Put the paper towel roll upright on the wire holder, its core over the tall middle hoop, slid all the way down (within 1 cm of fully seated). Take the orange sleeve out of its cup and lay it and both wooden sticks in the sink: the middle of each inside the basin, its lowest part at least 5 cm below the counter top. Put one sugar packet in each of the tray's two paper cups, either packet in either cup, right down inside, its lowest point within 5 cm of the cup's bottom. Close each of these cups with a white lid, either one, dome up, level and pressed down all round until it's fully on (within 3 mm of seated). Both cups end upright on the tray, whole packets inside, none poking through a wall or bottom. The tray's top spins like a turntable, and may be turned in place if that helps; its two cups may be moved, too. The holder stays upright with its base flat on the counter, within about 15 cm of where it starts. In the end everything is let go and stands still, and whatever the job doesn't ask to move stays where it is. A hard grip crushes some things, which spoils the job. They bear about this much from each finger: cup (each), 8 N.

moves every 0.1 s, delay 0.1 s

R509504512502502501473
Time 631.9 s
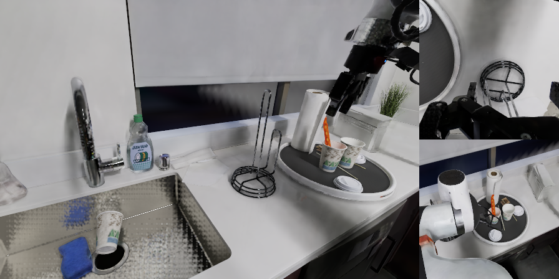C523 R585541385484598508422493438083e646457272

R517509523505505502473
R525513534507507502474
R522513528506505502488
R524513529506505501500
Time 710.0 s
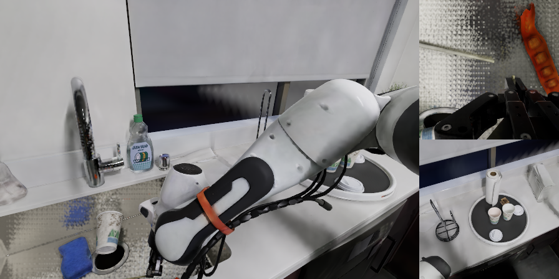C523 R466650346471595489516494402002e573522317

hold
hold
hold
hold
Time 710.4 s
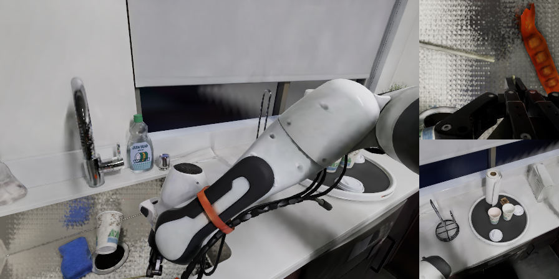C523 R466649347471595489516494402002e573522317

hold
R501500499500500500523
R501500499500500500523
R501500500500500500523
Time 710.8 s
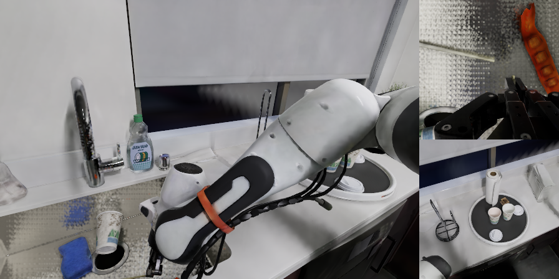C523 R466649347471595489516493402013e573522318

R501500500500500500512
hold
hold
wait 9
R500476500500500500520
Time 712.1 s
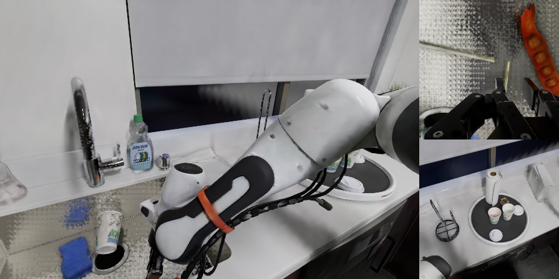C523 R466650347471595489516493402025e573521317

R500452500500500500520
R501429499500500499520
R505414497499500498508
R510408494499500497500
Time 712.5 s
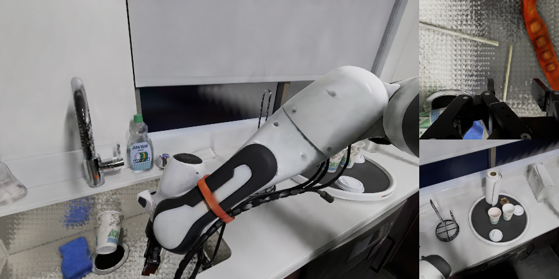C523 R462636348468594490517496402045e575514316

R514409493498501496500
R520414494498502496500
R524418496498503496500
R535425502498507497500
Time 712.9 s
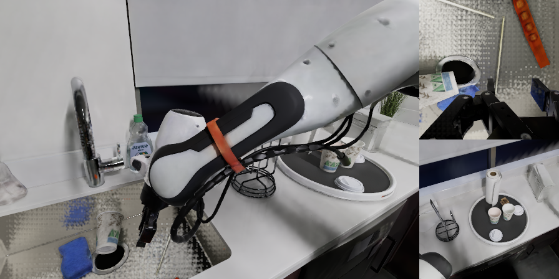C523 R463610349468594490519496402045e582498313

R544430507499510498500
R558440513500515498500
R568447517500518498500
R568458516501519499500
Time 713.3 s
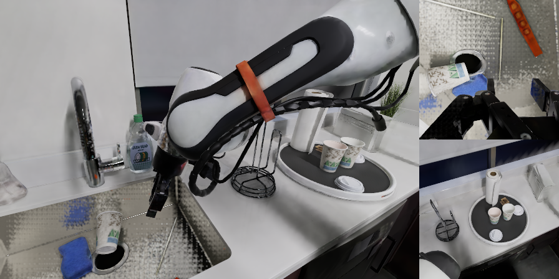C523 R473591354467594493509496400045e592484310

R563466516501518500500
R558472514501516500500
R543480508501513500500
R540480509501512500500
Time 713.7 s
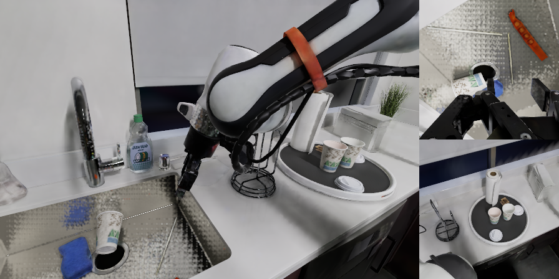C523 R489584360465594499496498400045e603473306

R540478510501513501500
R543475513501514501500
R537477511501512501500
R539476511501513501500
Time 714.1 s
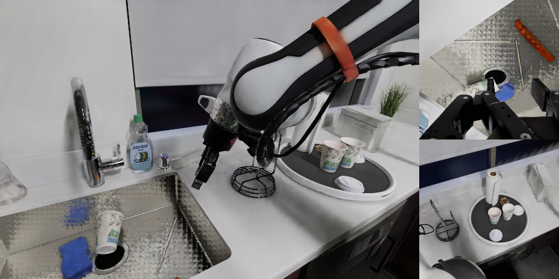C523 R499580364465593504486499401045e609469303

R540474511501513501500
R543473513501514502500
R536476509501512502500
R538476510501513502500
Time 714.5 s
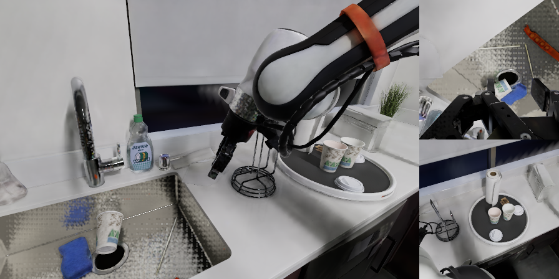C523 R507575368464593508478500402045e615465299

R539475510500513502500
R543473513501514502500
R535476510500512502500
R536475510501512502500
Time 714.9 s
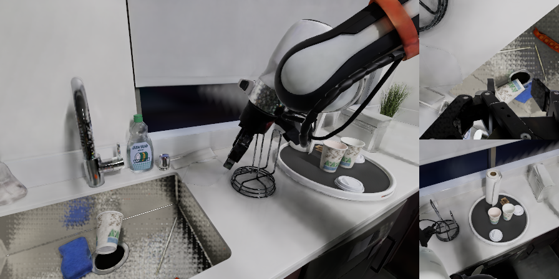C523 R519570374464592514467501405045e622462295

R538475510501513502500
R542473512501514502500
R535477510501512502500
R536476512501512502500
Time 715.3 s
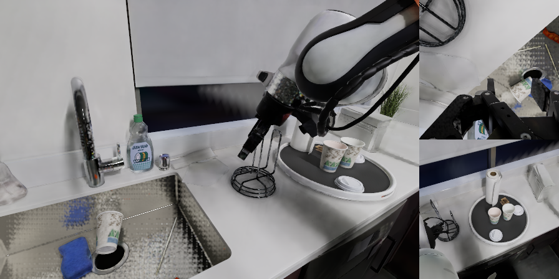C523 R529565378463591518458501409045e628460291

R538475513501513502500
R541474517502514502500
R534477513502512501500
R535477514502512501500
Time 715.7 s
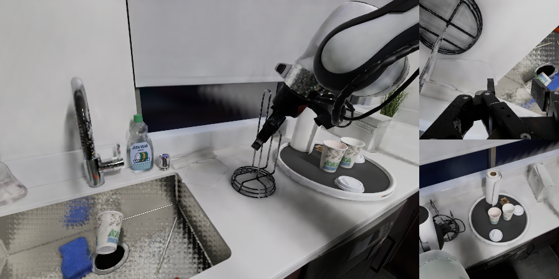C523 R537561383463590522450501413045e632458288

R536477516502512501500
R540476520502514501500
R534479516502511500500
R534479517502511500500
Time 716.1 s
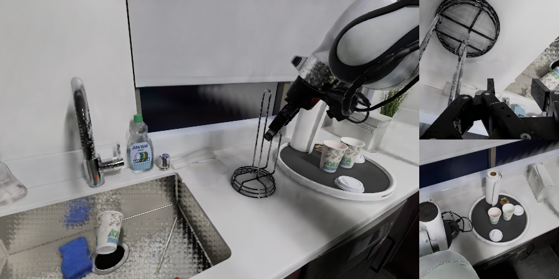C523 R548556390465589528441502419045e636458285

R535478519501512501500
R538477523501513501500
R532480518501511500500
R532479520501510500500
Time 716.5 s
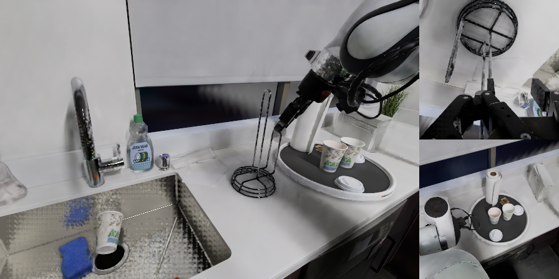C523 R557552397466588533434502425045e639457283

R531479522501510500500
R534477526501511501500
R528479522500509500500
R528479525500509500500
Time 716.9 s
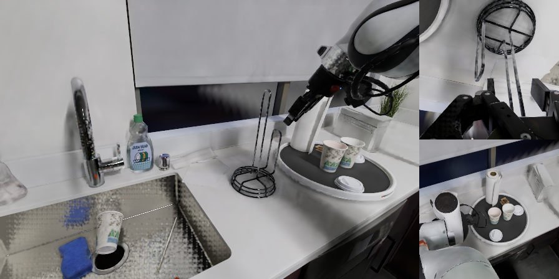C523 R566549404467587537428502430045e640457283

R528478528500510500500
R531478532500510500500
R526482527499509500500
R525484530499509500500
